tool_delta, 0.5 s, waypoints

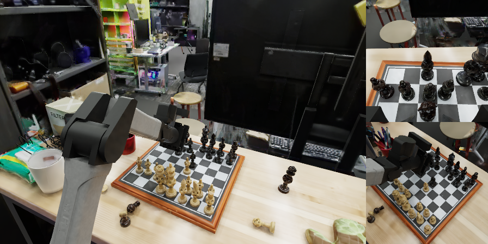R -10 506 697, 33 58 74, 91 0 -41, 42. Camera 566, 1 49 87, 100 -3 0

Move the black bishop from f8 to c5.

R546531429511517494499
